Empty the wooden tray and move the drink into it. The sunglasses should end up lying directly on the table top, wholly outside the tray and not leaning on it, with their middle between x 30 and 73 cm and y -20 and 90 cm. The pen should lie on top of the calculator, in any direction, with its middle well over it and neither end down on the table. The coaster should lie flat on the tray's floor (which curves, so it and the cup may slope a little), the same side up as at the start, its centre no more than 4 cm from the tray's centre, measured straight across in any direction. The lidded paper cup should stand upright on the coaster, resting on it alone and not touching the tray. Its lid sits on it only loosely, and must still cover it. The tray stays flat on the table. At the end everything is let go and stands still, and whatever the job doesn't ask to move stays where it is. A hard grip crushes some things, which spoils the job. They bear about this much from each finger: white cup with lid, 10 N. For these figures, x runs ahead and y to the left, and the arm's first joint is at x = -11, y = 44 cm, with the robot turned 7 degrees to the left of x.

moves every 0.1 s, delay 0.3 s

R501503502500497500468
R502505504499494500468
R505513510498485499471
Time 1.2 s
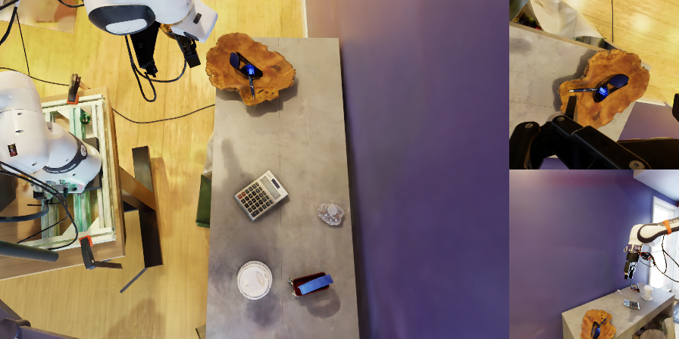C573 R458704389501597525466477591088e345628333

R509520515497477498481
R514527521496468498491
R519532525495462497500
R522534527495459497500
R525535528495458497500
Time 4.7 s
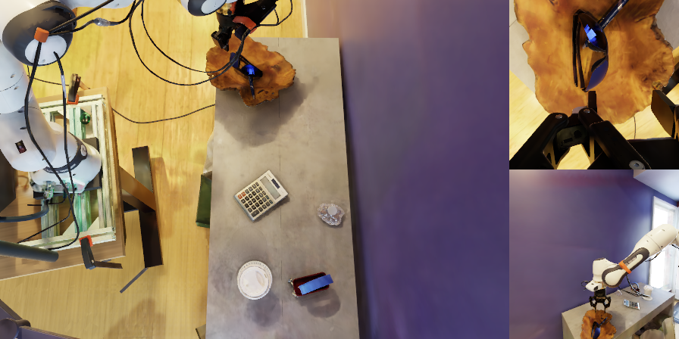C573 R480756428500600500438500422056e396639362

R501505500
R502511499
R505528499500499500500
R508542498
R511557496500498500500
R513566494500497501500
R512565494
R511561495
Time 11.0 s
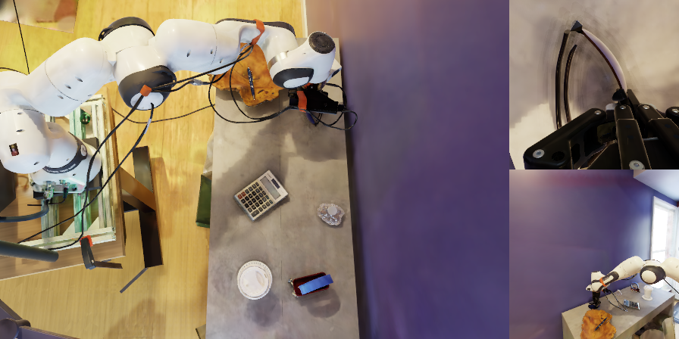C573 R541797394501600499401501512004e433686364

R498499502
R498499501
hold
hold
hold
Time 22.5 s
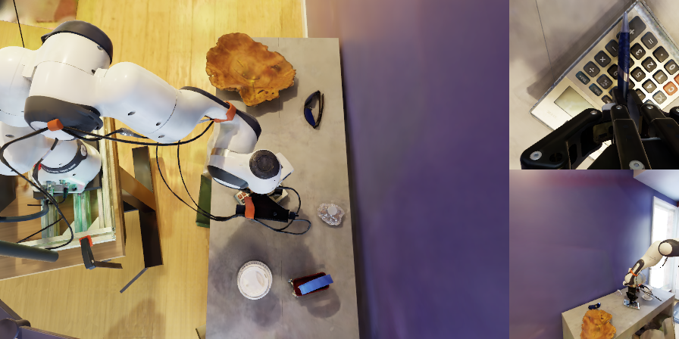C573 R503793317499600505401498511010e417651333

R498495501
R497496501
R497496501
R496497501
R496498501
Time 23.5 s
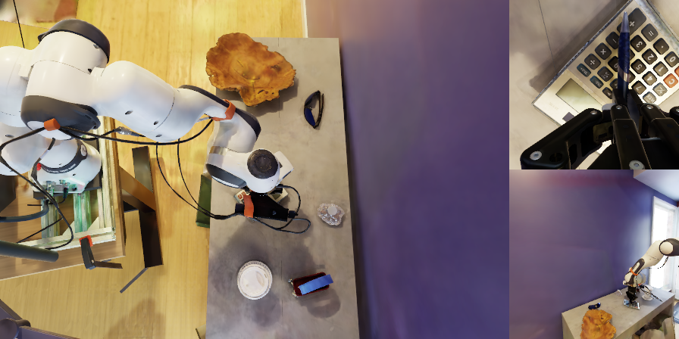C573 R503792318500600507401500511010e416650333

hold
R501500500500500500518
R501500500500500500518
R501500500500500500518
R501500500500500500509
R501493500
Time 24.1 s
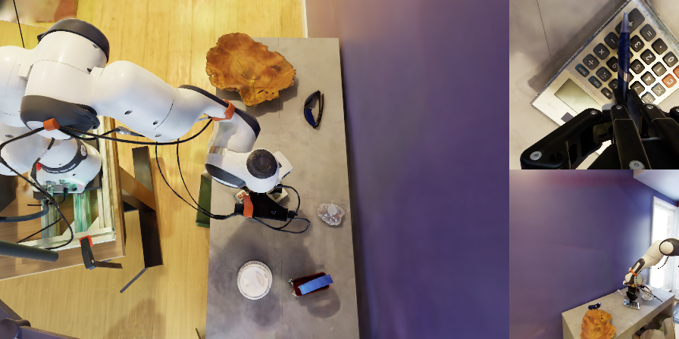C573 R503792318501600507401500511024e416649333

R501486500
R500472498499500500500
R499460497498500501500
R496462487491501503500
R493467476483503505500
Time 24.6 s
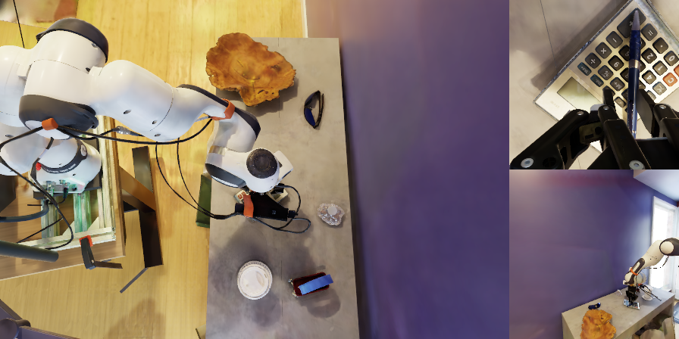C573 R504789318502600507401501511028e414648334

R492477462473505507540
R493485455466507508540
R495488449462507508540
R499488446460508508540
R504487442458508508538
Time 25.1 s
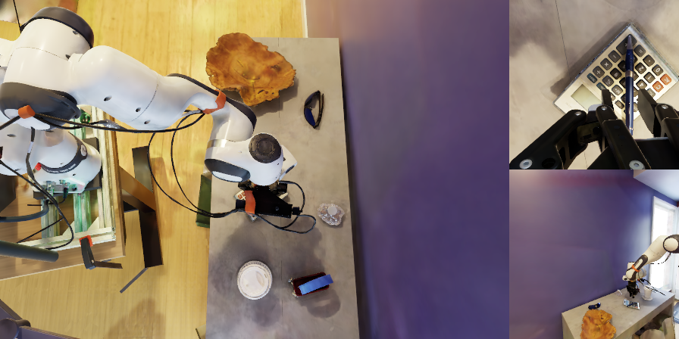C573 R503778309499599487401500512040e411645337

R508487439457508508528
R511487437455507508519
R513486436454507508509
R514489438456506508500
R516491441457505507500
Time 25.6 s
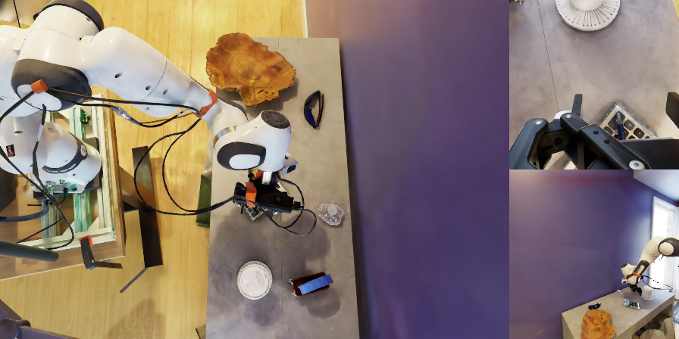C573 R499773291486583445402497520088e415650346

R516502450464504505500
R515513458471502503500
R515515470479501501500
R514512479485500499500
R514502486489500498500
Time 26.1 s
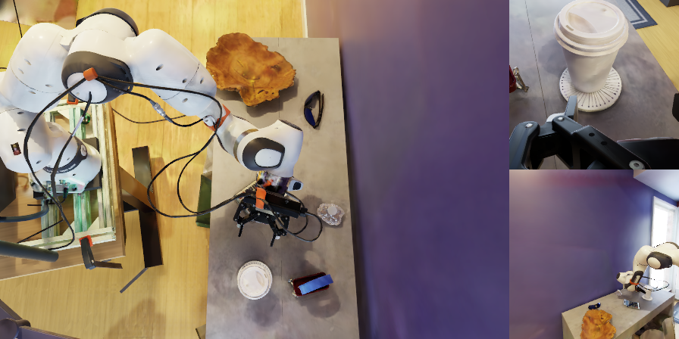C573 R499775273474553420404495528088e426664354

R514494490491499498500
R513490492492499498500
R512489493493500498500
R511490494493500498500
R510490494493500498500
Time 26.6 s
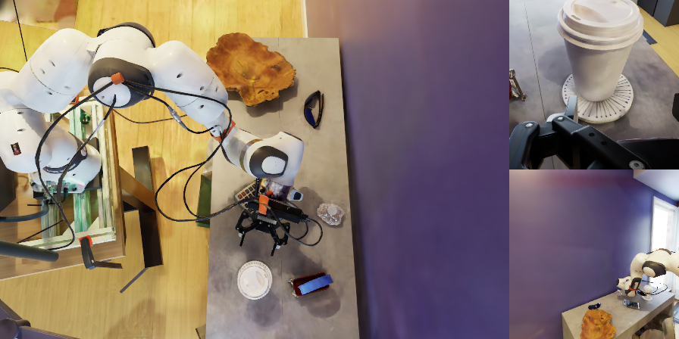C573 R500781269473547416404496528088e431673356

R509493495494499498500
R506496497495499499500
R503499498
hold
hold
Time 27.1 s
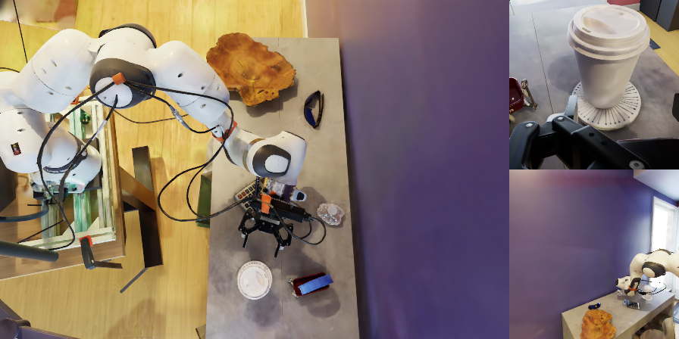C573 R502778268474543414404499528088e431674357

R499498501
R499498502
R498498502
R498499501
R498500501
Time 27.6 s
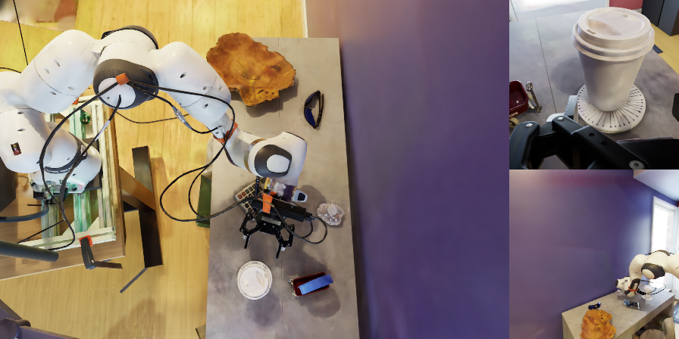C573 R503778267475542413404500528088e432676357

R497500500
R497500500
R496503495
R496506490
R495512478
R495518468
R496520463
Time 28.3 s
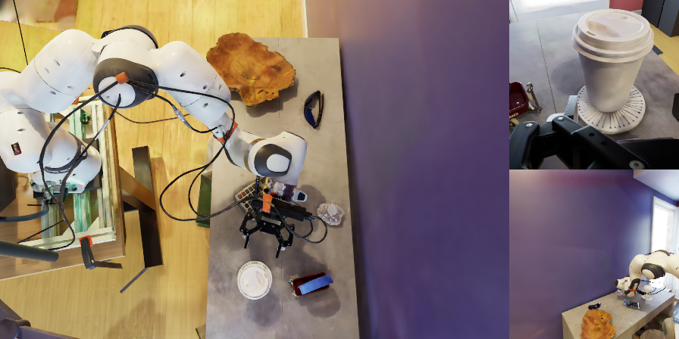C573 R502778266474541413404500529088e432676356

R496520462
R496517465
R497514468
R499511475
R501509480
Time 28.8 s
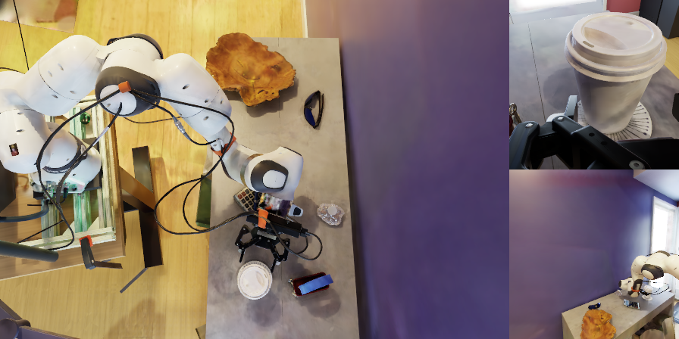C573 R498783254473541413404499529088e434678352

R502508487
R504507493
R505507496
R505506498
R505506498
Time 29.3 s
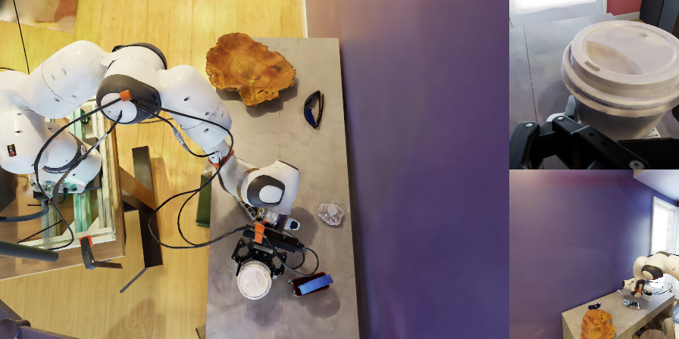C573 R497784248473541413404499529088e435679350

R505506498
R504506497
R502504497
R502502498
R502501499
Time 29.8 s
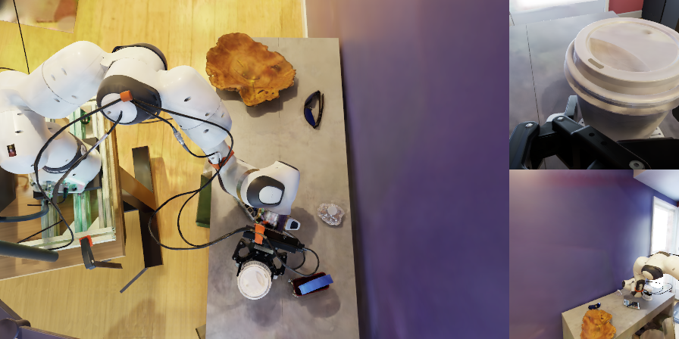C573 R498785248474542413404499528088e435680349

hold
hold
hold
hold
hold
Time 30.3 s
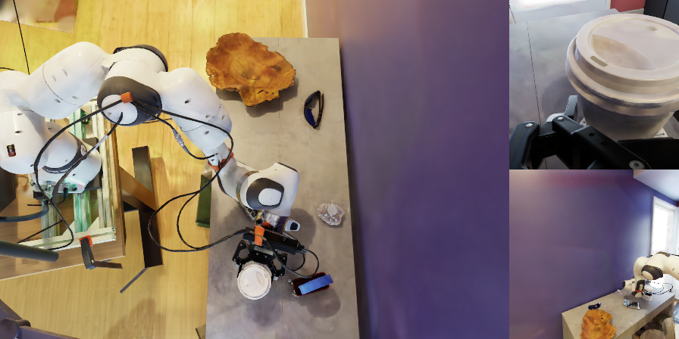C573 R498785248475542413404500528088e435680349

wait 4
R499499500501501500490
R499499501501501500490
R499500501501501500492
R499500502
R497497503
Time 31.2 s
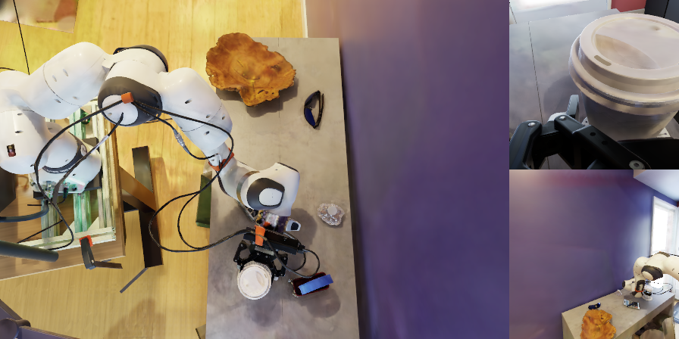C573 R498785247475542413404500528078e435680349

R495493504
R494486504
R494478504
R495468504
R496459503
R493457515501501502500
R489458526501502502500
R482465550501504503500
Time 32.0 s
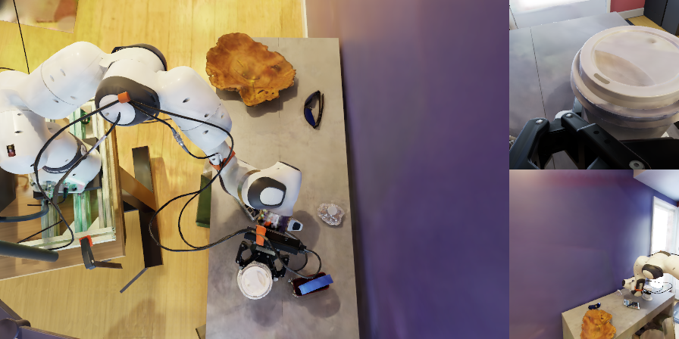C573 R500780247474542413404502529078e434677349

R477472569501506503500
R473481583502508502500
R471488589502509501500
R470492588502510500500
R470495585502510500500
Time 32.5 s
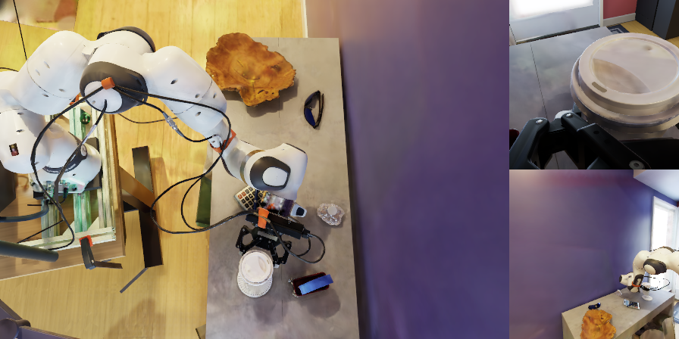C573 R498768262470541414406501534078e429669354

R471496582502511500500
R471497581501511500500
R474498581501511500500
R476499582501511499500
R478502582501511499500
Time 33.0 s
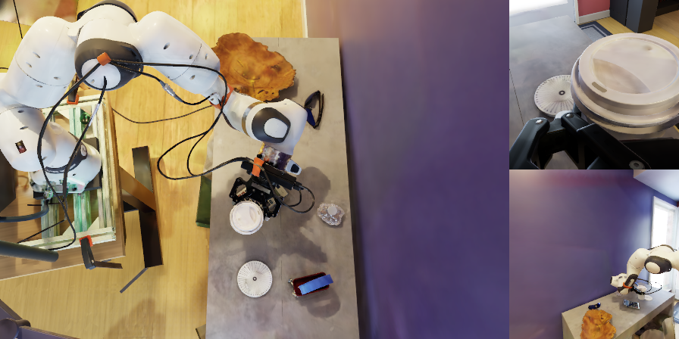C573 R490767295460541418410500544078e424666365

R479506581500511499500
R482512573500510500500
R485519565499509500500
R492528545498507500500
R497535529498505500500
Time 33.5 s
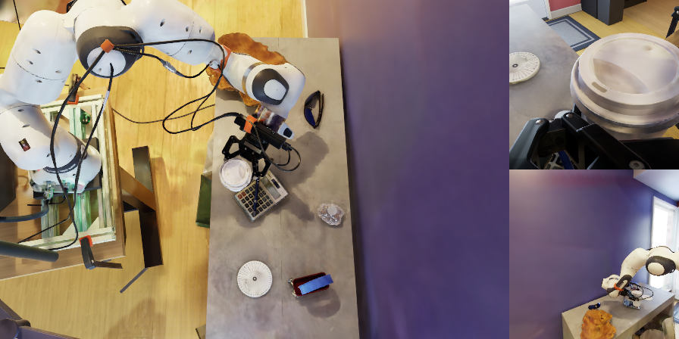C573 R482768326451543425416499554078e422667372

R500533514498504501500
R500530506498503501500
R500524502498503500500
R499521502
R498515502
